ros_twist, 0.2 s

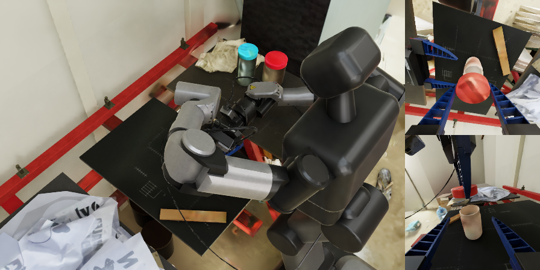R 352 106 113, -1 100 -5, 99 0 -13, 101. L 344 172 176, 0 0 -100, -27 96 0, 73. Camera -157 756 1295, 38 -46 -80, -77 -64 0

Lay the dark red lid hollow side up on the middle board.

right_twist: {linear: {x: 0.053, y: -0.057, z: 0.097}, angular: {x: 0.18, y: 0.62, z: -0.02}}
right_gripper: {position: 0.102}
left_twist: {linear: {x: 0.000, y: 0.000, z: 0.000}, angular: {x: 0.00, y: 0.00, z: 0.00}}
left_gripper: {position: 0.033}
